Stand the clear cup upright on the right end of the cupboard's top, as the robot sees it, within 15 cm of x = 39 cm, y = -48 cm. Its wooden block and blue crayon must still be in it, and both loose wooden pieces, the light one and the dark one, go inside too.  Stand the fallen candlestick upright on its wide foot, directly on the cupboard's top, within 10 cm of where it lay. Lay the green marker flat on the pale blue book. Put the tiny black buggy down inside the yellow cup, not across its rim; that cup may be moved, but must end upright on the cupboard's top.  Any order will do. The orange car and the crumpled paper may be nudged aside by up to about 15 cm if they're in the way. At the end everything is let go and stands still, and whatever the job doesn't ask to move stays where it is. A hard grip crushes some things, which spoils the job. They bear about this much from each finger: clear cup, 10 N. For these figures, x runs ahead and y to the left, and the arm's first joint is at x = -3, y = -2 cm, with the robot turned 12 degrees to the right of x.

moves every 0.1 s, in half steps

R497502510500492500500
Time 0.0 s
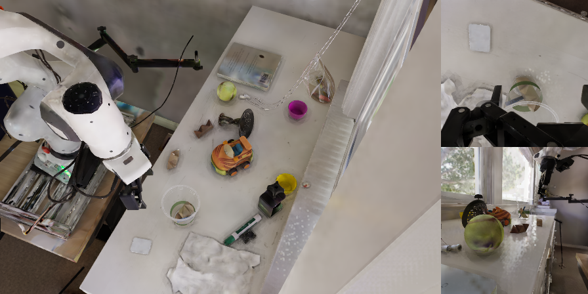C558 R455722355517598495506504600088e346639427

R494504519501484502500
R492508537501468504500
R489510554502454506500
R487510565502446506460
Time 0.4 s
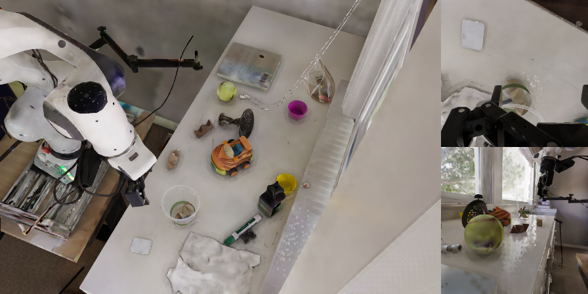C558 R455724360515599497492504600086e345639427

R484510568501442504460
R486512566501442504460
R486512564501440504469
R489514561499440506479
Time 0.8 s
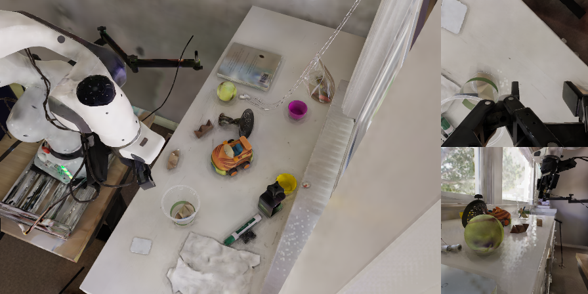C558 R454726369512599502465503594048e342641424

R493516559499440506489
R497518558499440506500
R499520557497440507500
R502522555496440505500
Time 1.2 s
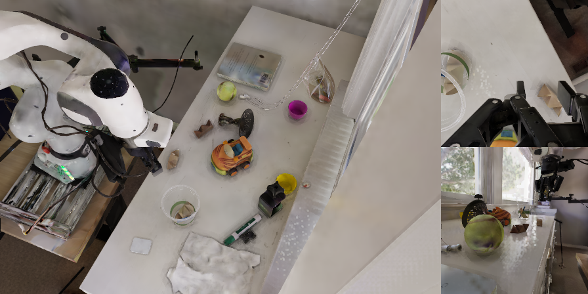C558 R455730378508600504440502580042e340641421

R505522553496440505500
R509524550496440505500
R515524548496440505500
R519526545496440505500
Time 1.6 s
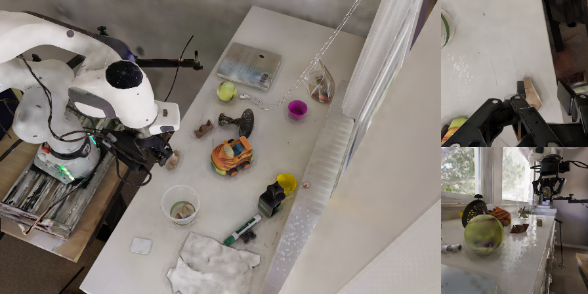C558 R457733387504600503419501559042e341641417

R523528540496444505500
R521522527495458503500
R521520519496462501500
R520518515496466501500
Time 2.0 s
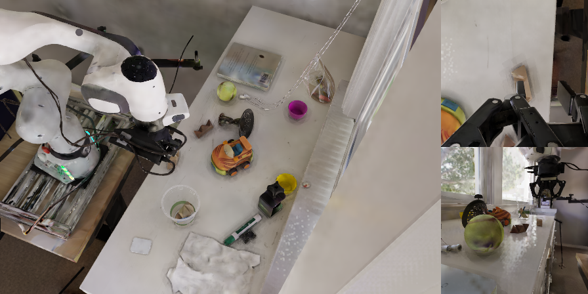C558 R459737392500600502409499541042e345639413

R522516514497470500500
R521514512497474500500
R519512509497478500500
R517510507499478498500
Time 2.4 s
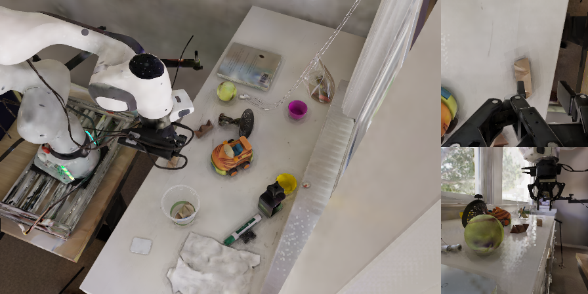C558 R461739395499600501405499530042e347638412

R519508506498478497500
R519508506498480497500
R518508505498482497500
R513506501499488498500
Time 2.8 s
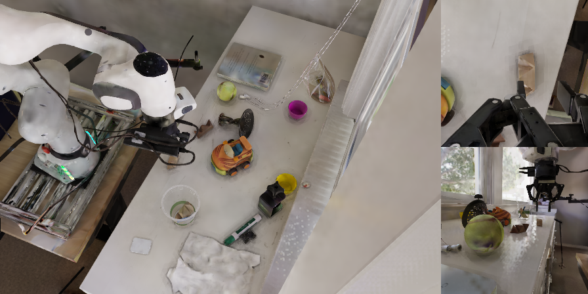C558 R462740397499600500403499523042e349638411

R510504498499492498500
R509500496499494498500
R509498496500494497500
R509498496500494497500
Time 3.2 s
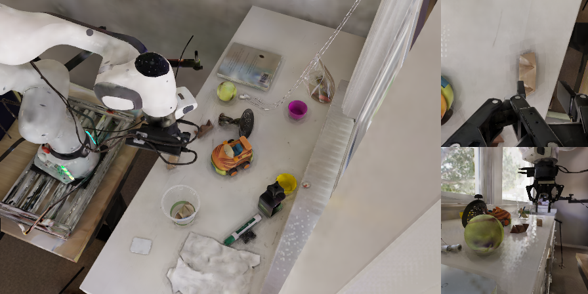C558 R463741397499600500402499521042e350637411

R508498497
R505498497
R503498498
R503496498
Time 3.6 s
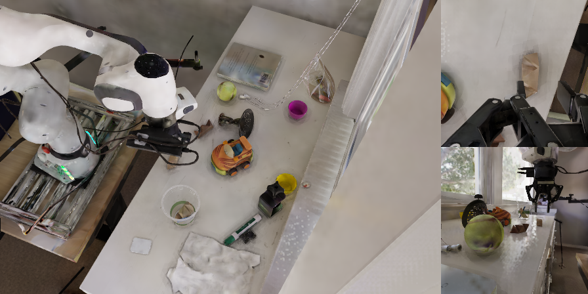C558 R463741396500600500402500519042e350638410

R502496499
hold
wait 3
R502514499
R504526499
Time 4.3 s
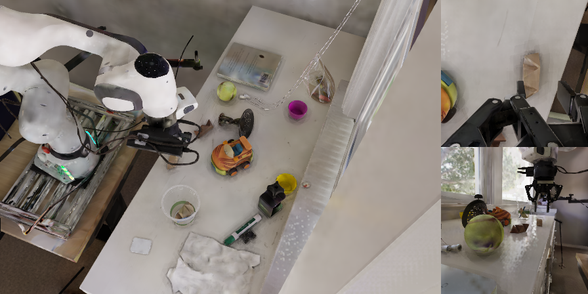C558 R464741396500600500402500519042e350637410

R507548500
R507568500498498501500
R502570503
R498562504
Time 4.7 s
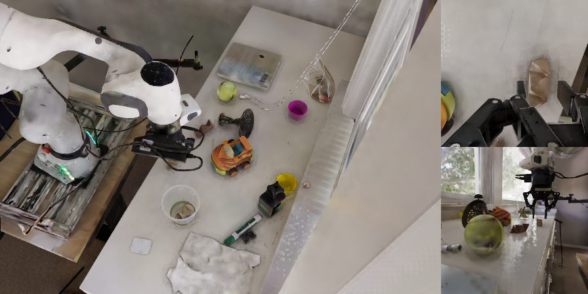C558 R465748396499600500402499519042e355636410

R495542503
R497526502
R495514503500500497460
R495510503502500496460
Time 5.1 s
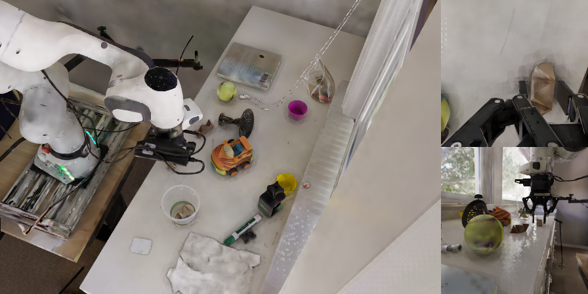C558 R465751396498600499402498518033e359635410

R493508505502500496461
R493508505500500497472
R493508505500500497479
R492508506500500497479
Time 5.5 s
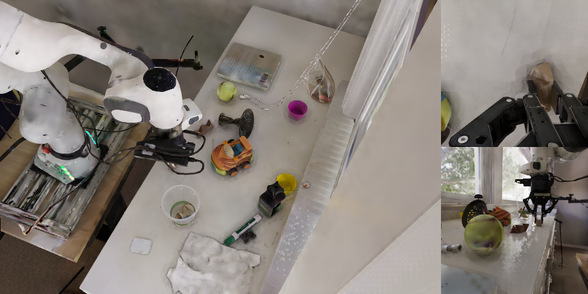C558 R466751396499600499402500518020e358635410

R492508506502500499479
R492508506
R492508503
R492508503
R492508503
R492484503
R492460503
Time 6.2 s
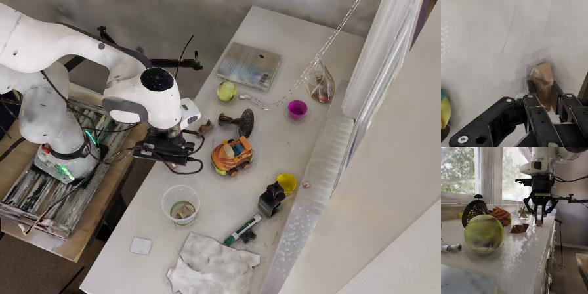C558 R465751396501600499402501518020e357635410

R492436503
R497412502
R501418502
R506434501
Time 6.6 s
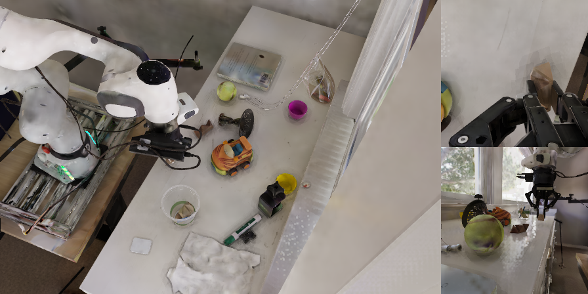C558 R464745396500600500402500518020e352637409

R506454501
R506468501
R506472501
R506472501
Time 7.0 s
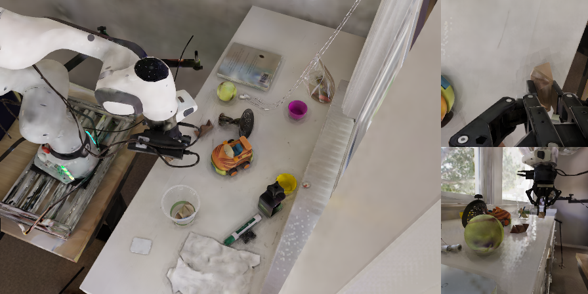C558 R464743396500600500402501517020e351637409

R508474501
R507480500
R504490499
hold
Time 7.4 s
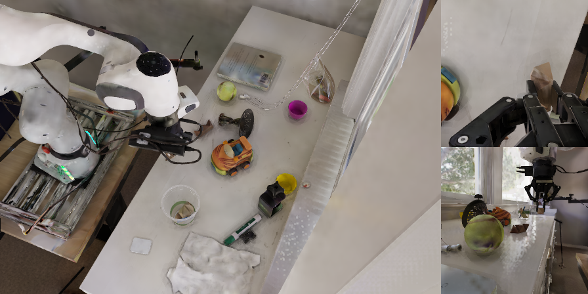C558 R465740396500600500402500518020e351637410

R499504498
R499506498
R499506498
R499504498
R499504498
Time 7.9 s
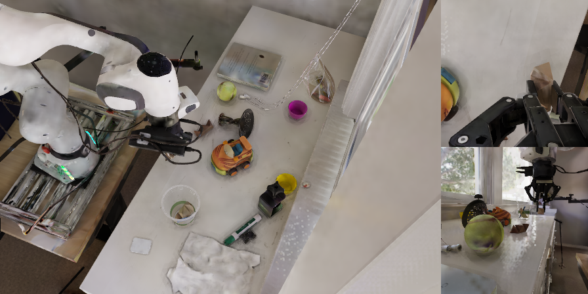C558 R465740396499600500402499518020e351637410

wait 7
R504484488499504498490
R507470475499506498490
R514436446499514498490
R517408424500520500490
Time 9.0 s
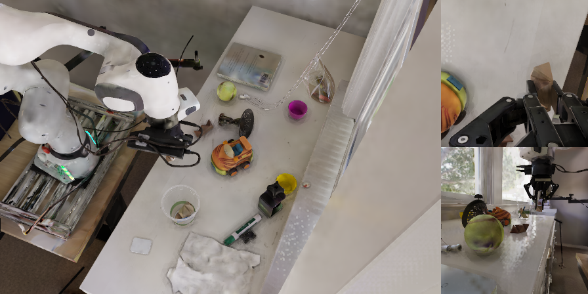C558 R466736392500600499402501522020e351637411

R520396403501526502490
R522396389501528502490
R524420388502528503490
R526446394501524504490
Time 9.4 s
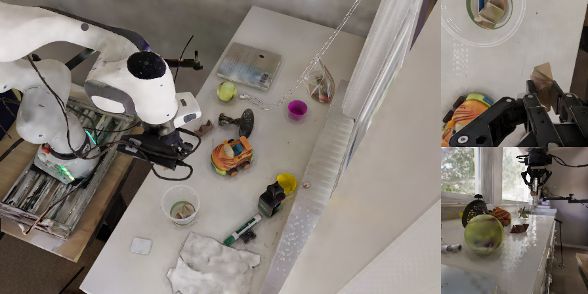C558 R468722377503600499406503535020e352636412

R525464399502522506490
R525482407502520506490
R522492413502518506490
R519498423502514506490
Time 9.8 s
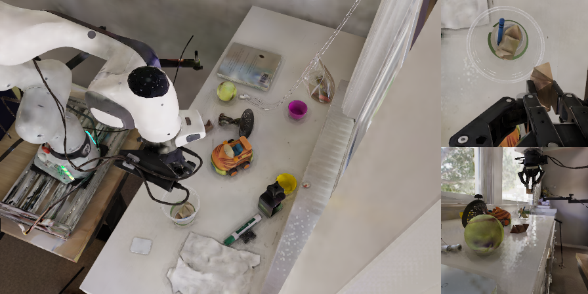C558 R471719364502600499411502545020e360634411

R517500434502510506490
R515500445501508504490
R514500461501506504490
R511500468
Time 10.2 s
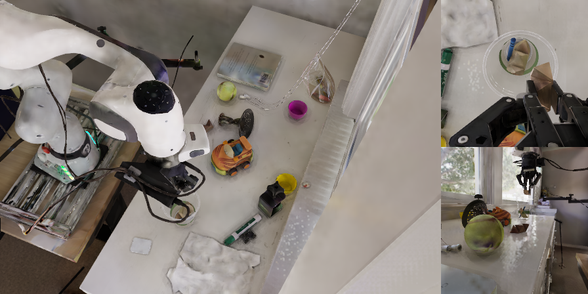C558 R473719357500600499413501549020e365633410

R509502471501504502490
R508502470
R508502470
R508502470500502500490
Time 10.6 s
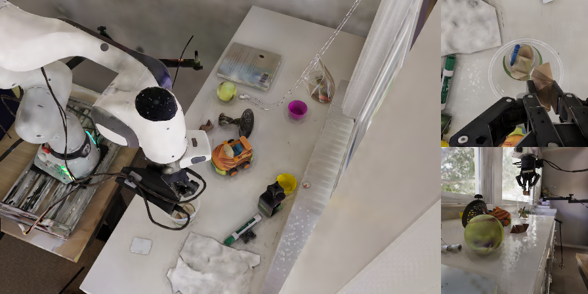C558 R473720354500600500414500550020e368633410

R511502470500504500490
R512502475
R512500479
R510500483
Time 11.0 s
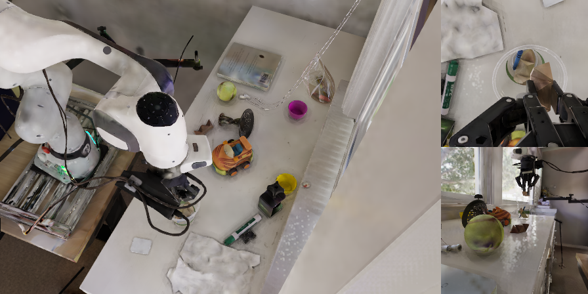C558 R473720352499600500415499552020e370633409

R510500486
R508498487
R508498487
R508498490
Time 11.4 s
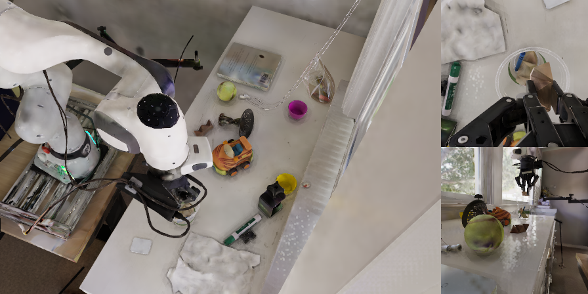C558 R474720351500600500415500552020e370633409

R505500494
R504500499
hold
R502500503
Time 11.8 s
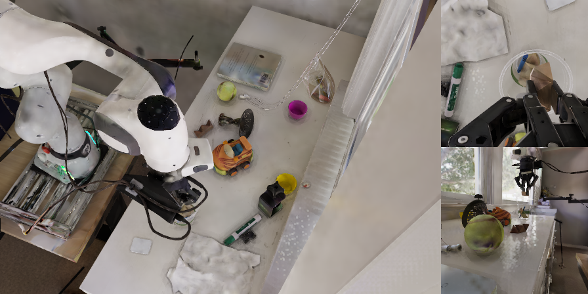C558 R474720350500600500414500552020e371633409

hold
hold
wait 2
R502516503
R503534505
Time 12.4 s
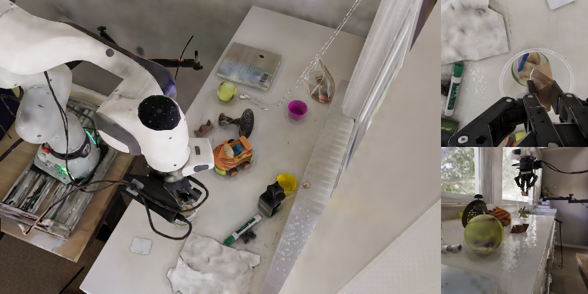C558 R475720350500600500414500552020e372633409

R503534505
R500542507
R497544507
R496542508
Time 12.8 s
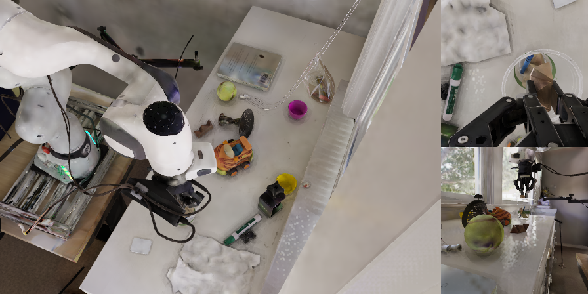C558 R476725350500600499414500552020e374632409

R495538506
R493534507
R495530506
R494530509
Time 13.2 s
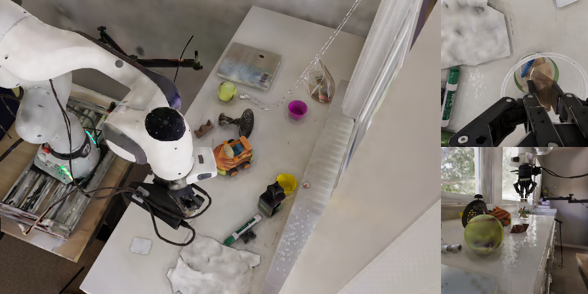C558 R476729350499600499415500552020e375632409

R494530509
R494528509
R496522508
R495516506
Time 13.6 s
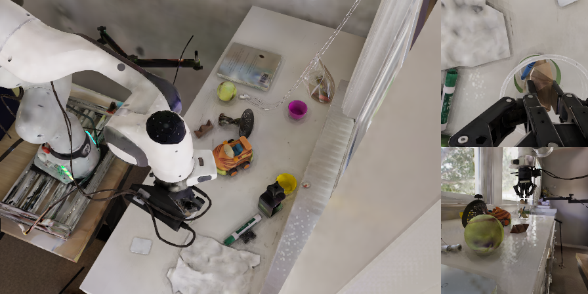C558 R476732350499600499415500552020e375632408

R495512506
R495510506
R494510509
R495508506
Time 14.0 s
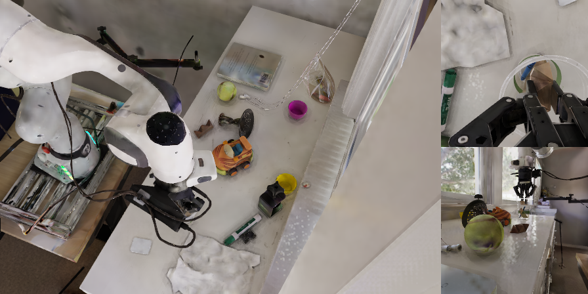C558 R475733350499600499415500552021e376632408

R495504506
R496500505
R497498502
R498496501
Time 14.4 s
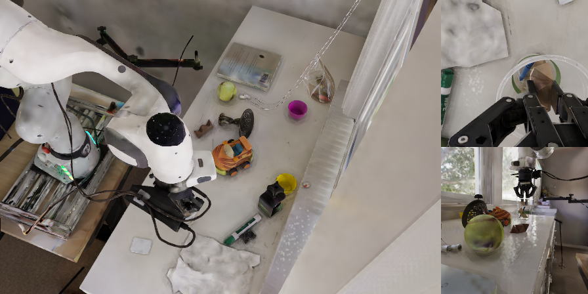C558 R475733351499600500414500552021e375632408

R498496501
R498496501
hold
hold
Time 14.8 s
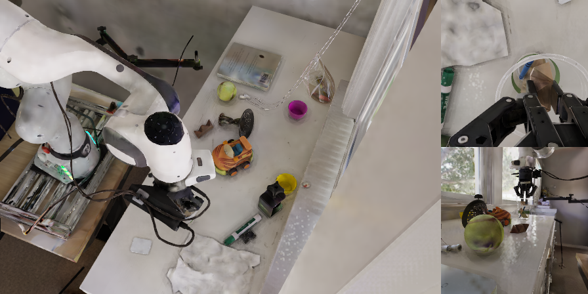C558 R475733351500600500414500552021e375632408

hold
hold
hold
R499500498498500501514
R499500498498500501514
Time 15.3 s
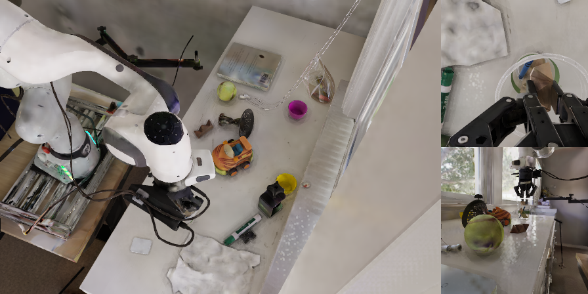C558 R475733351500600500414500552021e375632408

R499500498498500501514
R499500498498500501513
hold
hold
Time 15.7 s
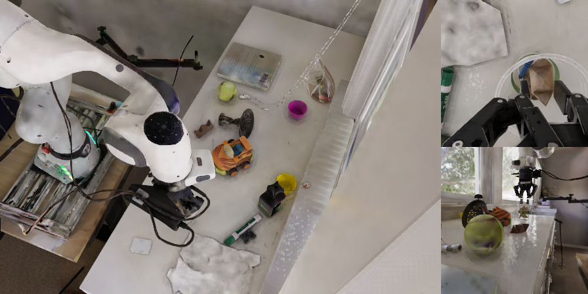C558 R475733351500600500414500552035e375632408

hold
hold
hold
hold
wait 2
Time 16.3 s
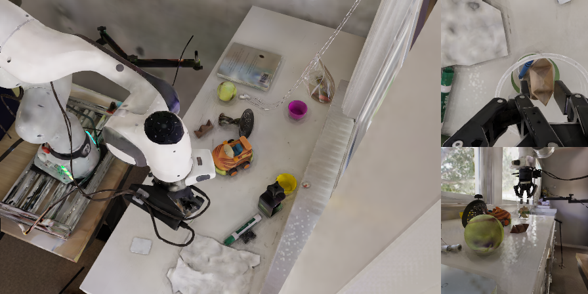C558 R475733351500600499414500551035e374632409

R499480498
R500458500
R512418499501502502500
R523382498501506502500
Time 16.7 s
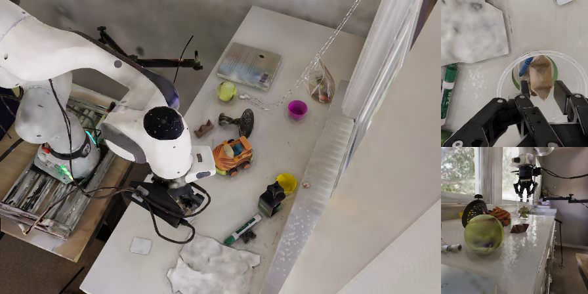C558 R475728351500600499414501551035e374632409

R552398498501510502504
R578430499503516500500
R596468504504520502500
R581494504505516507500
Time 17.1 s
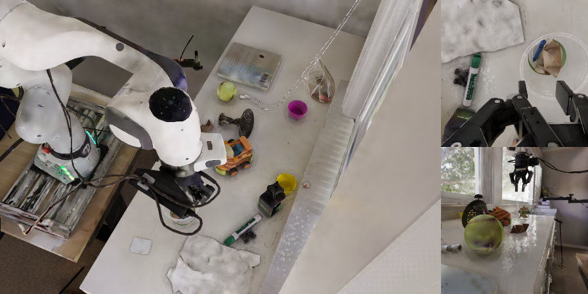C558 R483717350503600498417503555039e377632409

R587514502505516507500
R593524500505518507500
R603528501503522505500
R588522499502518503500
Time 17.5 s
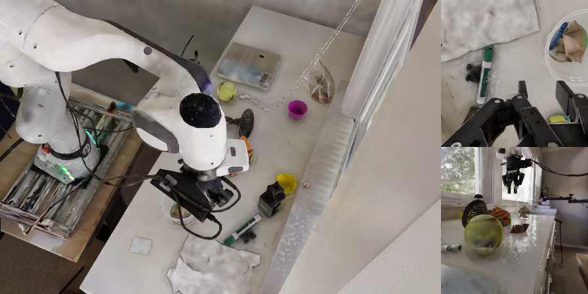C558 R494720350500600499421501561039e390633409

R589530498501518502500
R591540497503518500500
R598548497502520499500
R582540498500516500500
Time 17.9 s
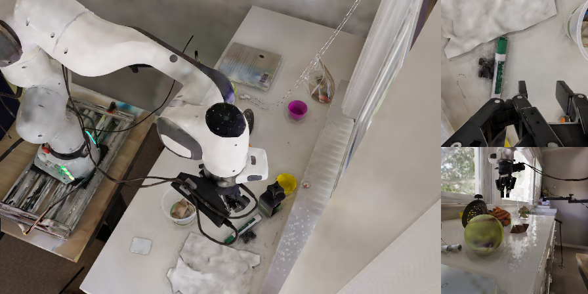C558 R503726350499600499425500566039e401635409

R579546498500516500500
R575546499500516500500
R572544498502516499500
R568542499502514499500
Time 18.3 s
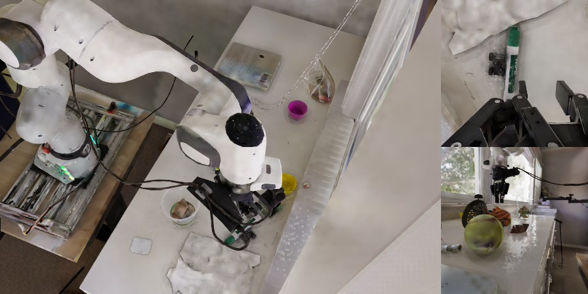C558 R510733350499600499429499571039e410638409

R560536499502512499500
R549524500500510497500
R543518499500510497500
R539514500500510497500
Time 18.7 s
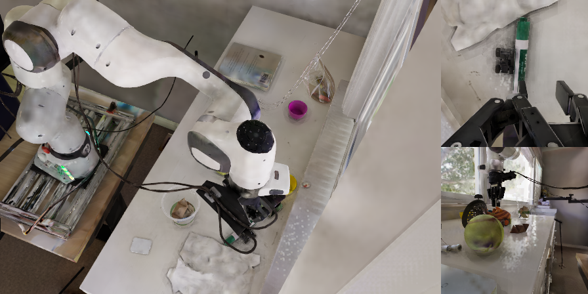C558 R514738349498600499431499573039e415641409

R539512500500508497500
R537514501502508496500
R538514502502508496500
R537516501503508498500
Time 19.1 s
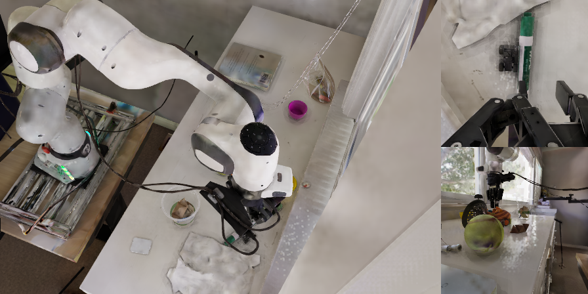C558 R516740349498600499432500574039e417642409

R537514501502508499500
R533510501502506499500
R528506502500506497500
R526502502500506497500
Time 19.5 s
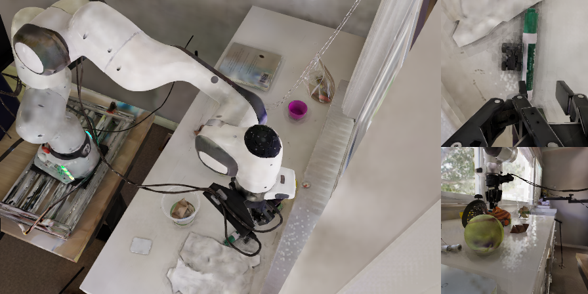C558 R518741349498600499433500574039e419643409

R524500503502506496500
R524500503502504496500
R524500503
R520500501
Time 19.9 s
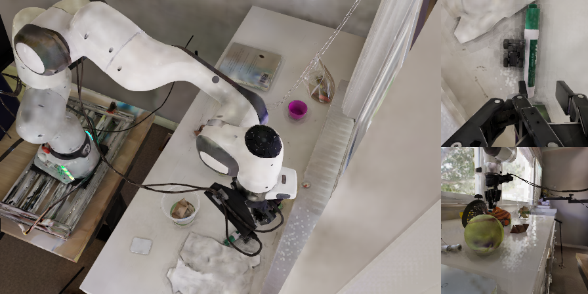C558 R519741349499600500434500575039e420643409

R514502500
R507502500
hold
hold
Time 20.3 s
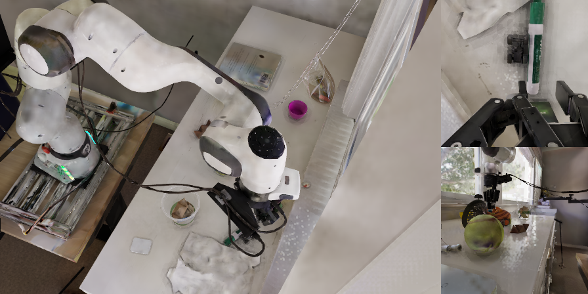C558 R521741349500600500435500576039e421644409

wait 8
R496510501
R496522501501502502500
R494542499
R494562499
R496564498
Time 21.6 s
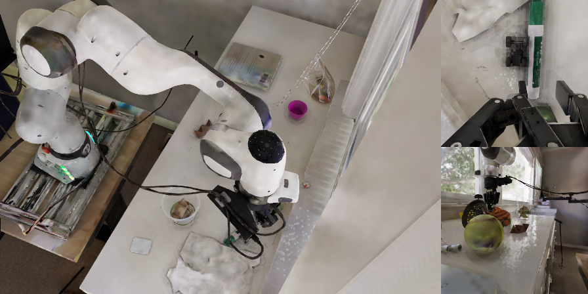C558 R521745349499600500435499576039e422645409

R496560498
R499542498
R499526498
R499514498499500498461
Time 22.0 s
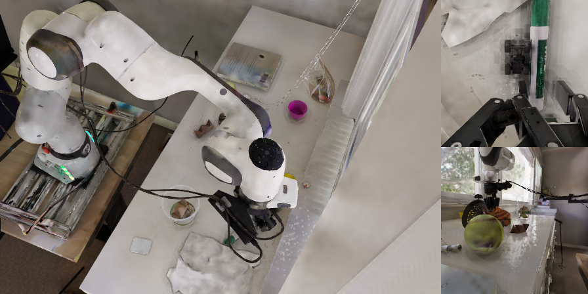C558 R521751349498600500436499577037e424646409

R499508498499500498461
R497508500499500498465
R497508500499500498475
R496508501499500498483
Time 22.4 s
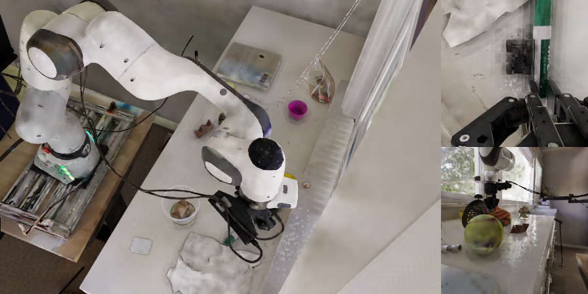C558 R521751349499600500436499577016e424646409

R496508501500500500483
R494508502500500500484
R494508502
R494508502
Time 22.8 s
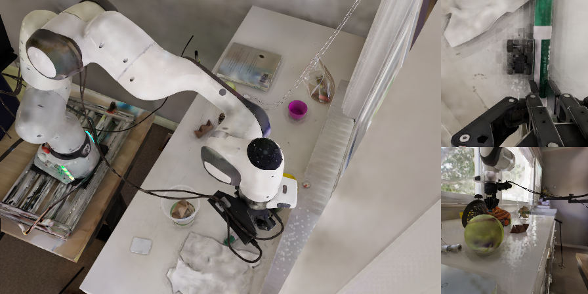C558 R521751349500600499436500577016e424646409

R494508502
R494508502
R494484502
R494460502
R494436502
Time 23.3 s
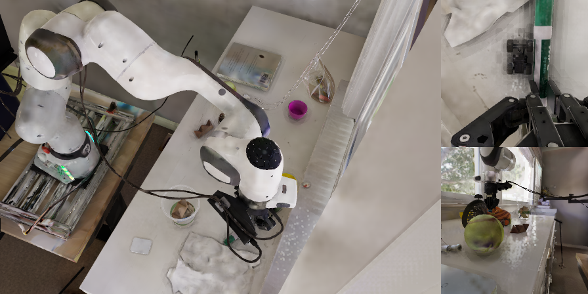C558 R521751349500600500436501577016e423645409

R494412502
R494420502
R496434498
R495456493
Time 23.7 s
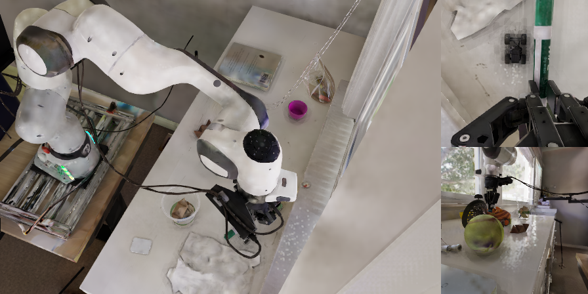C558 R521743350502600501436500577016e420643409

R494470492497500507490
R496476491497500507490
R496476491497500507490
R499478491496500505490
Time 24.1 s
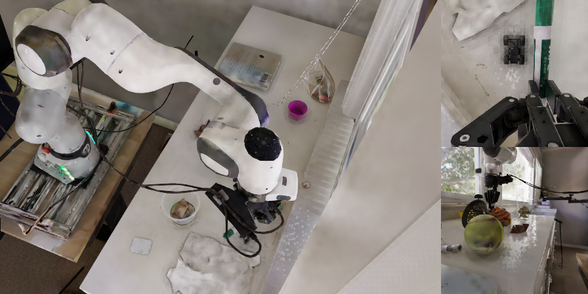C558 R520742350501600501436500577016e420643409

R500482493
R500492497
hold
hold
